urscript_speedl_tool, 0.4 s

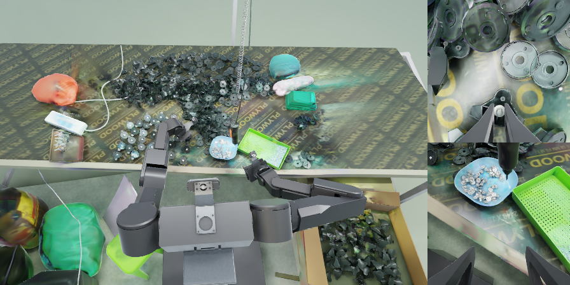R 149 1154 523, -36 67 65, 87 -1 49, 54. L -165 1251 739, 29 94 18, 54 -1 -84, 11. Camera 1278, -2 87 49, 100 2 0

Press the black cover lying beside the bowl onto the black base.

speedl(in_tool([0.000, 0.000, 0.000, 0.00, 0.00, 0.00]), a=5) # right
rq_move(115) # right
speedl(in_tool([0.001, 0.003, -0.010, -0.01, -0.01, 0.00]), a=5) # left
rq_move(203) # left
